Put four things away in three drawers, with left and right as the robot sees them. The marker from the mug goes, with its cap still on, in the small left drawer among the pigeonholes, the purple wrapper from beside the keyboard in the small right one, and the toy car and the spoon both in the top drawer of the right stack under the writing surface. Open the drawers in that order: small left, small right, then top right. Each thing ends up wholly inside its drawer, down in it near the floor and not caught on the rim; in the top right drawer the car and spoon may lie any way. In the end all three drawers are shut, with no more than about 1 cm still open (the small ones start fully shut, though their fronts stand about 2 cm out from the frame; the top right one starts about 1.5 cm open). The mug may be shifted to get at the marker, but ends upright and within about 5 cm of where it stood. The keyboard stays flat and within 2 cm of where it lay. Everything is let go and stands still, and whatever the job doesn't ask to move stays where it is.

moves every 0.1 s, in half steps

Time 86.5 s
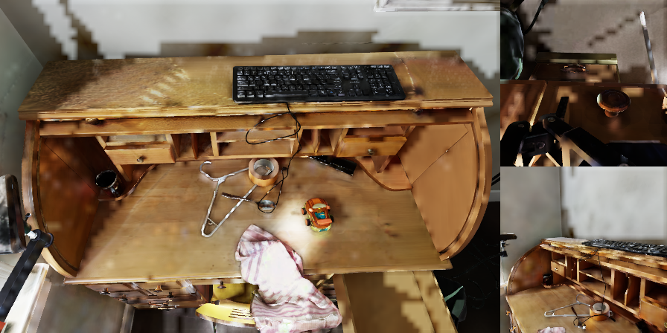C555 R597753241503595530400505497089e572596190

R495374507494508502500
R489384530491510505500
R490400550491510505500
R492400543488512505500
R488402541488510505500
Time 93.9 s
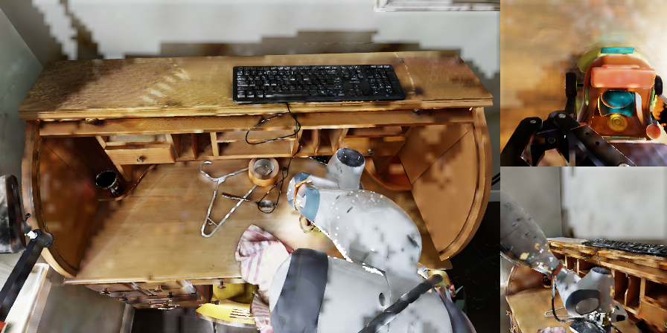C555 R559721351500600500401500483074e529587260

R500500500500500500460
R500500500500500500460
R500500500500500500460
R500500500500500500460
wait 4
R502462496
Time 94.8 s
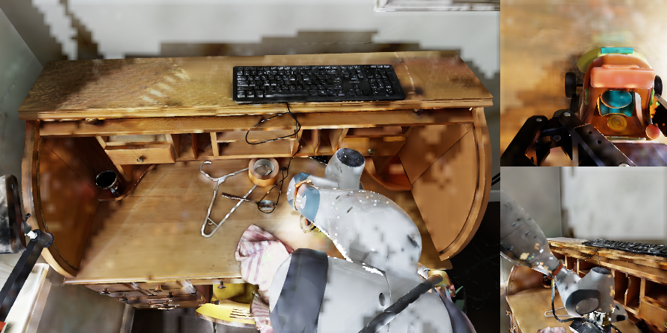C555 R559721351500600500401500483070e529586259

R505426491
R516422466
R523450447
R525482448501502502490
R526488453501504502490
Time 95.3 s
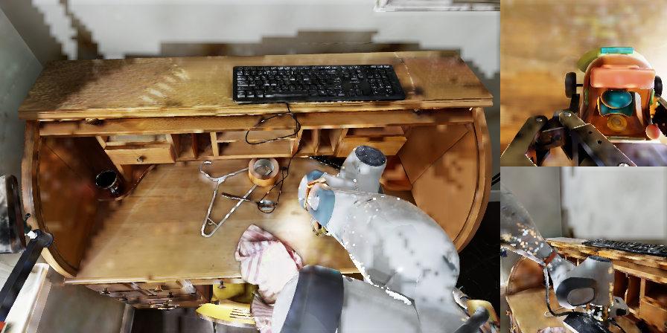C555 R565708342500600500401500484070e528576251

R526488447
R533494436500504500490
R522496461
R516496463
R523496455501502502490
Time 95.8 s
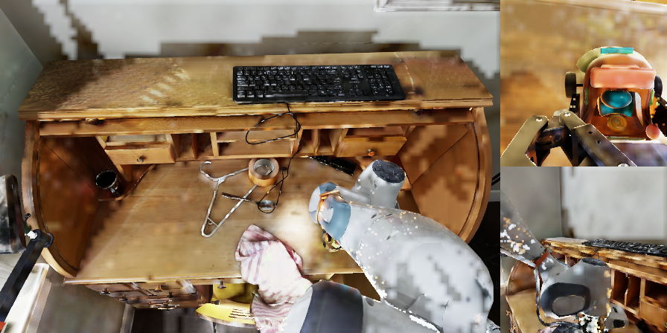C555 R571707330500600500401500487070e529571245

R539494434
R524494460
R514496467500502500490
R520496458500504500490
R539494434
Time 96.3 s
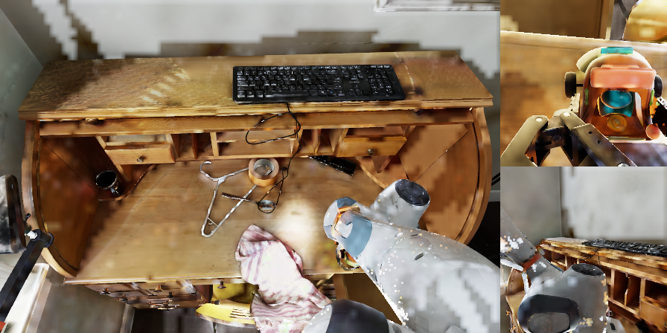C555 R580706316500600500401500489070e530568240

R524494460
R516496466501502502490
R521498457500504500490
R539494434
R524494460
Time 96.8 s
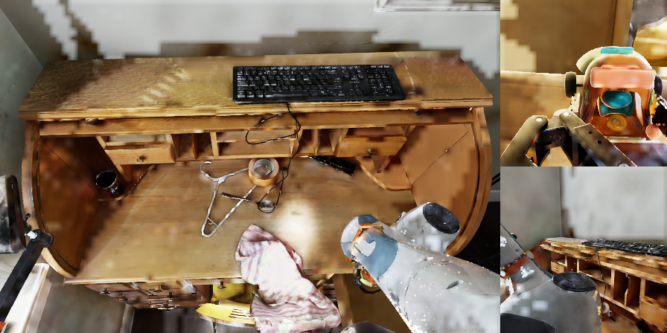C555 R587706304500600500400500491070e531565234

R516496466501502502490
R523496455501504502490
R539494434
R522494461
R514504470500502500490
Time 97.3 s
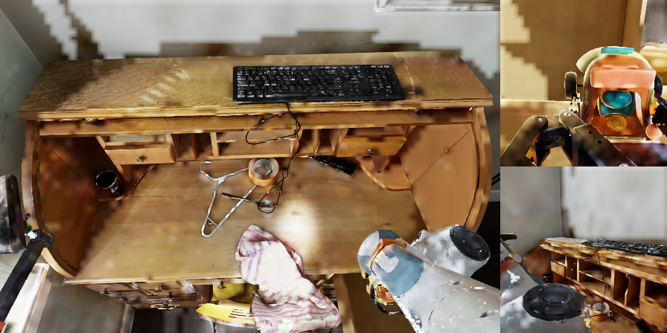C555 R593705292500600500400499493070e532563229

R522510458500504500490
R540512436502506499490
R523506462
R510524481
R510544481
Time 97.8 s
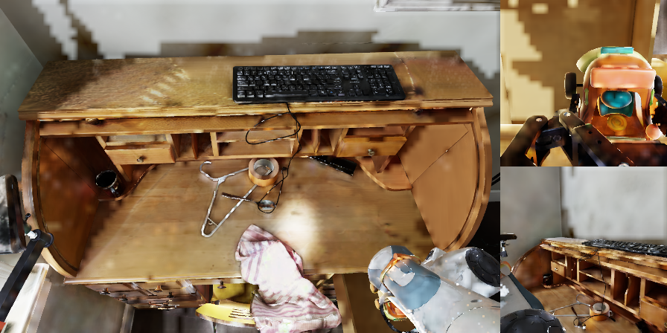C555 R599710282500600500400500496070e535564228

R526562466
R521566478
R507564499500502500490
R502568506
R506542501
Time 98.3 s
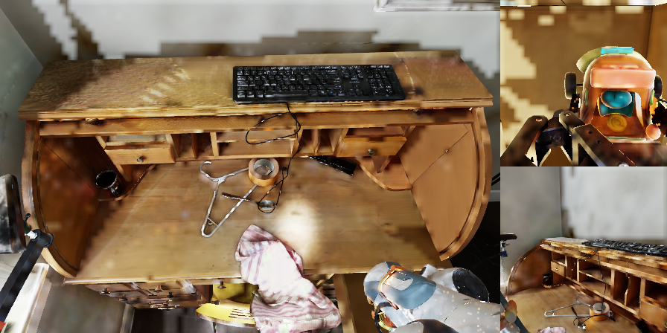C555 R602727278500600500400500497070e545573234

R507540499
R504548502
R504574505
R504550505
R505538506
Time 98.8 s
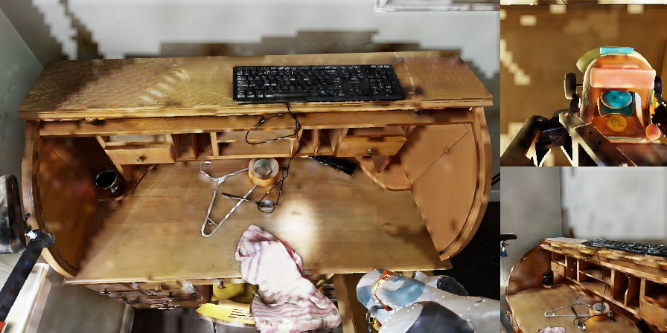C555 R603741277500600500400500497070e551583239

R504546505
R503568503
R504552505
R504528505
R503522503
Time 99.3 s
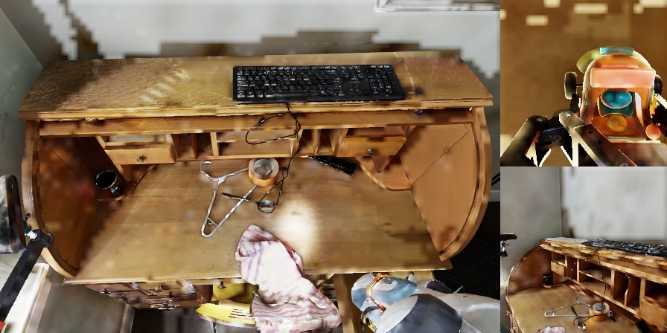C555 R603752277500600500400500497070e556592242

R498532501
R501528504
R501516504
R503512503
R501514502
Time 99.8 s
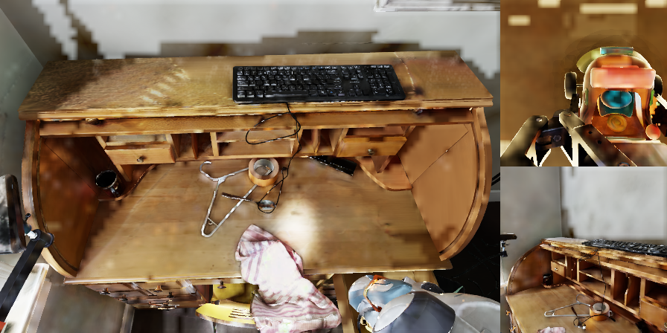C555 R603758277500600500400500497070e558597243

R503514503
R501514504
R500514503
R500508503
hold
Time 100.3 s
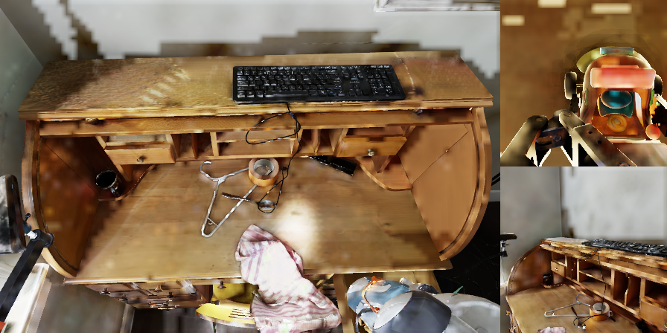C555 R603761277500600500400500497070e559599244

R501496504
hold
hold
hold
hold
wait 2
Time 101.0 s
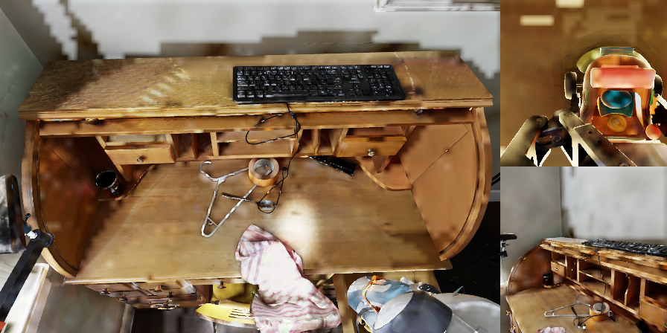C555 R603761278500600500400500497070e559599244

R500500500500500500515
R500500500500500500515
R500500500500500500515
R500500500500500500509
hold
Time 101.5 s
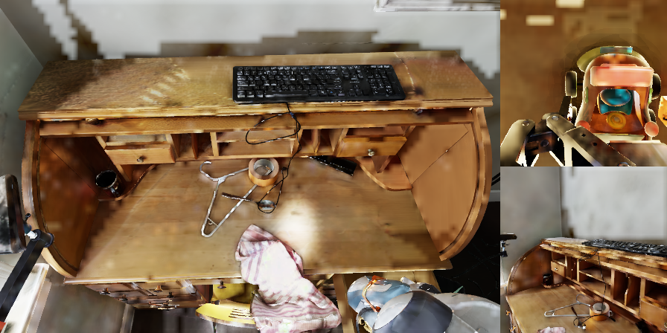C555 R603761278500600500400500497085e559599244

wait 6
R500454500
R500408500
R491374502500496503500
R484382503500492503500
R482396507500490500500
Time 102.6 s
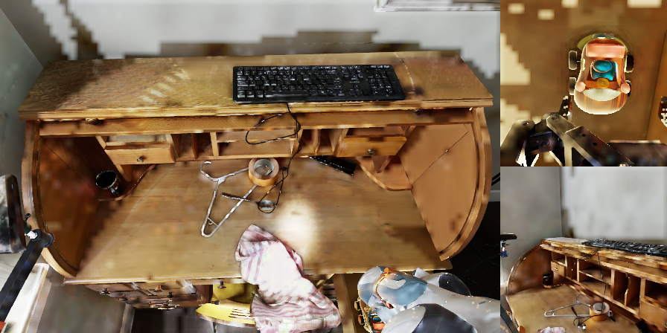C555 R602737279499600501400499493085e549580237

R481394508499488498500
R469394516499486498500
R461398522500484500500
R440422531502480499500
R427436540502476496500
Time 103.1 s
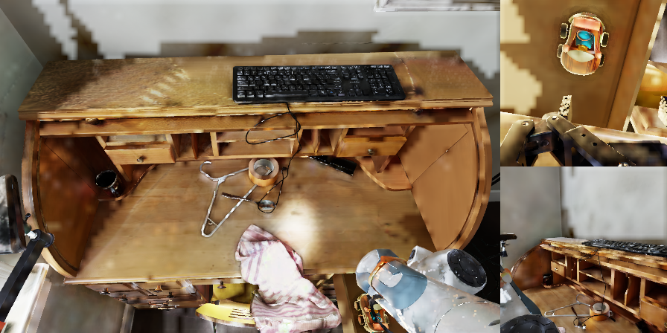C555 R592712286500600502403501477085e535564229

R425466541502478496500
R436484535502484496500
R447496531502484496500
R465496521502490496500
R461494522502490496500
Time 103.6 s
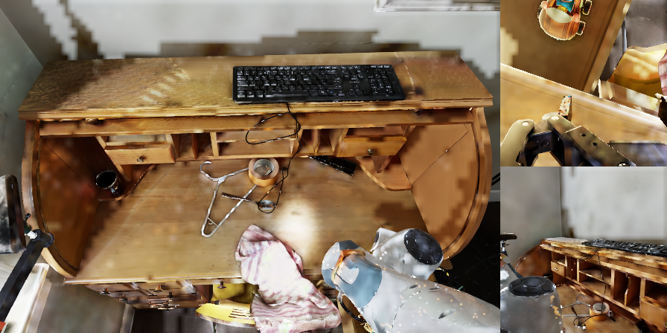C555 R577708295503600504407504462085e526560229

R456494526502486496500
R435496538505484496500
R459496523503490497500
R467496520502490496500
R458496527502486496500
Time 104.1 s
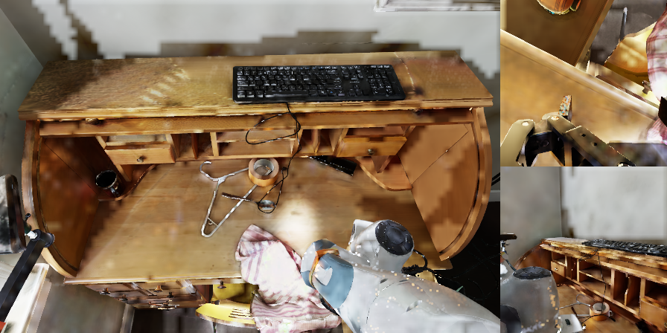C555 R567707301504600506412507452085e523559229

R435494541502484496500
R458496522502490499500
R467496520502490496500
R456496526502486496500
R434494539505484496500
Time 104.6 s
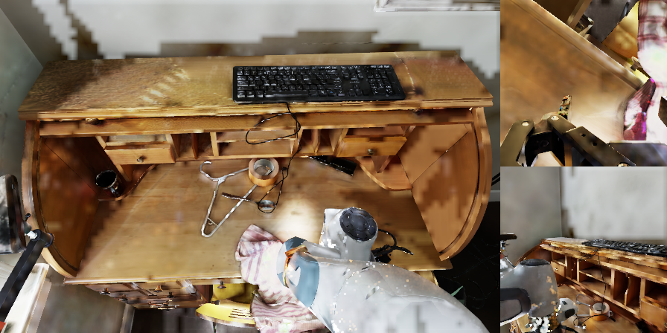C555 R553706309506599508420510441085e519559231

R461496525503492497500
R470496520502490496500
R455496527502486496500
R435496541503484497500
R461498525502490499500
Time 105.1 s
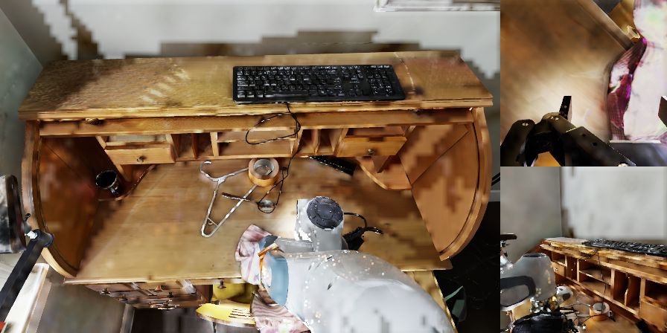C555 R538705318507599512429513431085e514558233

R469498523502490496500
R455498530502486496500
R434496542503484497500
R462498526502490499500
R469498523502490496500
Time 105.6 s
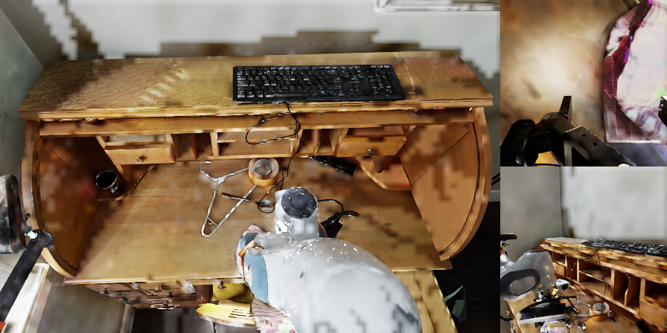C555 R527704325507599514438516423085e512559236

R456498529502486496500
R435496541503484497500
R462500526502490499500
R468498524502490496500
R455498530502486496500
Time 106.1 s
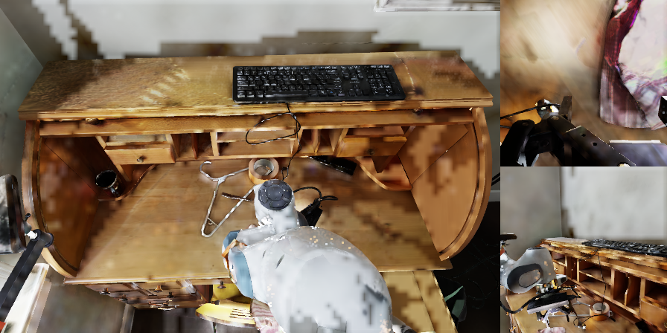C555 R514703332508598517450519416085e509561239

R435496541503484495500
R464500525500492497500
R474506532503492497500
R470510545503486497500
R452516558503484497500
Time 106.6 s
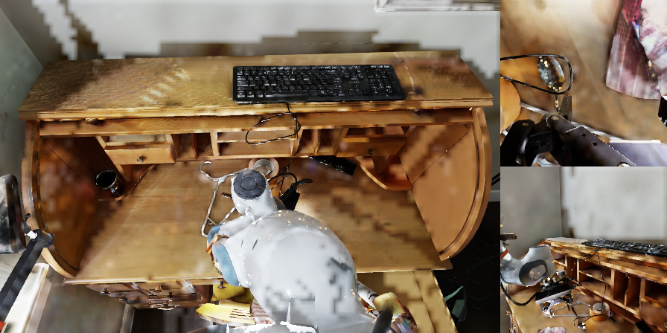C555 R502704342507598521461522411085e507564244

R472510536500492497500
R491516539500492497500
R495524551502490499500
R487536566502490499500
R490524545502494499500
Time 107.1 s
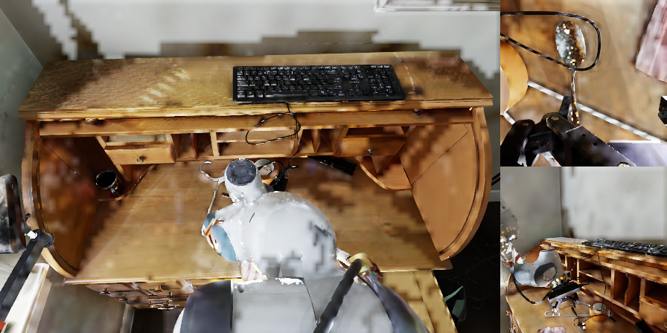C555 R498710354506597522469523408085e507572254

R497514534500496497500
R500512528502496499500
R501520533
R499520527502496499500
R501510523
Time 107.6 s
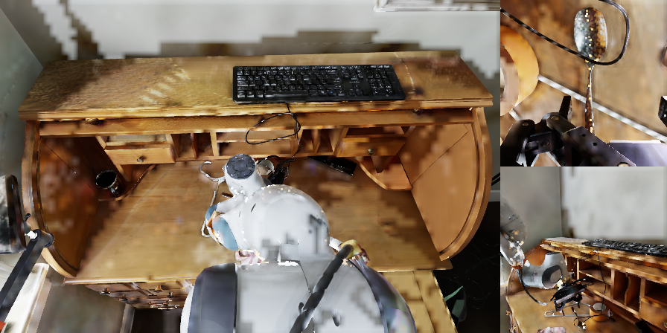C555 R497713361506597523472524407085e508577259

R500508518
R501508514499498498500
R500508513
R500508513500498500500
R499508514
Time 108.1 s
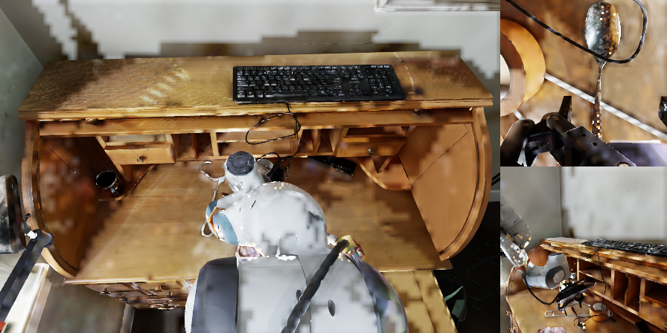C555 R497715364506597523474523406085e508580261

R499506511
R499502506
hold
hold
hold
R505516506500502500460
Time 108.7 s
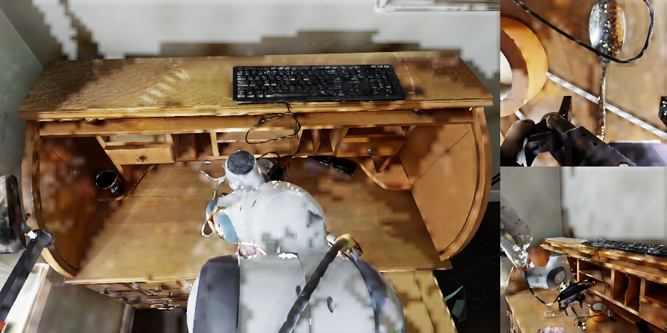C555 R497716365506597523474523406084e508582262

R510528512500504500460
R510526512502502499460
R505520512502502499460
R504516507502502499463
R505520509502502499473
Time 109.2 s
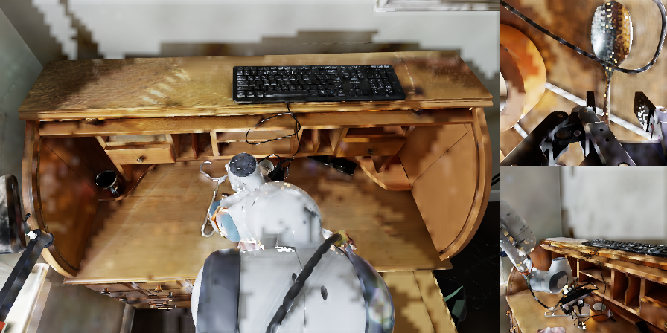C555 R498721367506597523472523407044e508585265

R505516509502500499483
R502510506502500499492
R502512506
R502516506
R501516507
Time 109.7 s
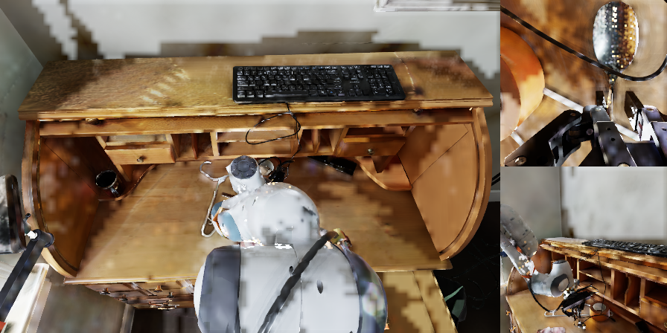C555 R499725368506597523472524407026e508588267

R502510506
R503506503
R501502504
hold
hold
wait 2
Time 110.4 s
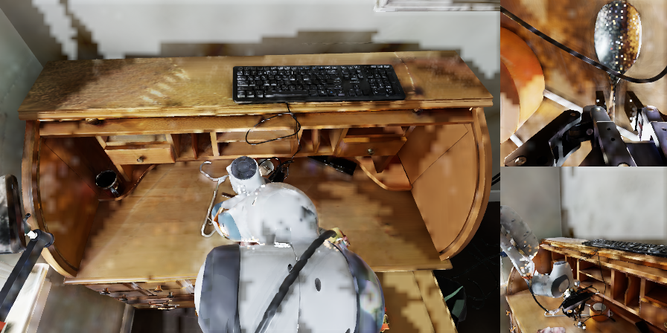C555 R499726369506597523472524407026e508589267

hold
hold
hold
hold
R500500500500500500474
R500500500500500500474
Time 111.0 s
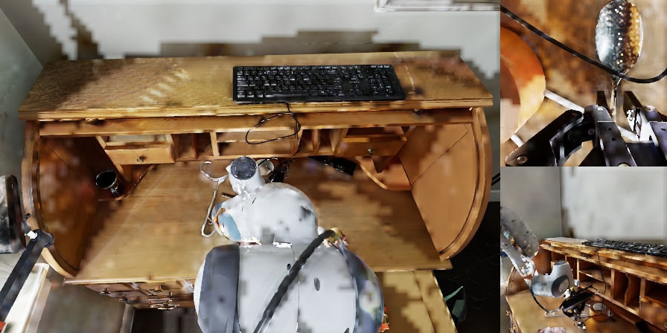C555 R499726369507597523472524407019e508590268

R500500500500500500477
R500500500500500500487
R502500499500500500493
R502500499500500500493
R500500500500500500493
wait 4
R492488494499498506494
R484476490502498512493
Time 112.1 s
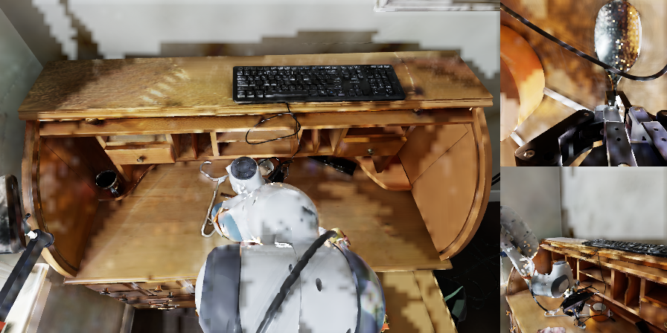C555 R498725369504597524472524407007e508589267

R466476474503498510493
R452486461
R437496456
R445490462
R469468456499504498494
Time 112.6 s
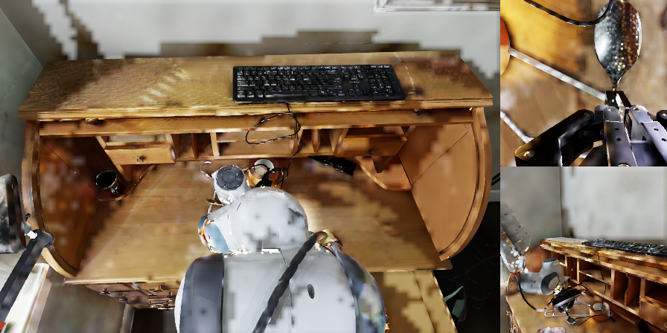C555 R485722359501597524472524407007e504581262

R478450445499506498494
R500426440497510497494
R513418437496512498494
R512448461496508498494
R501484486
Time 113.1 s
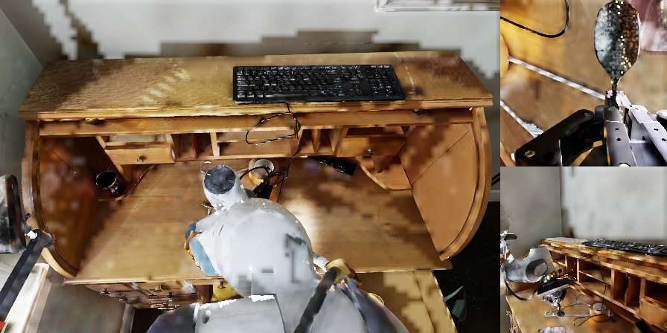C555 R486706347505597522465523409007e502568249

R495510504
R498504504
R501496502
hold
hold
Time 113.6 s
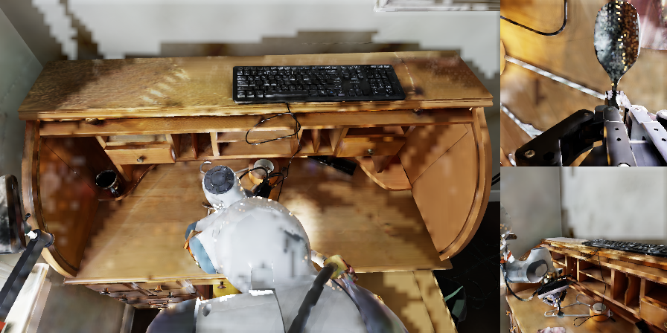C555 R485708348505597522465522409007e502568250

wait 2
R527498485498502501494
R554496471498506501494
R570494463498508501494
R538496477
R532498479500504500494
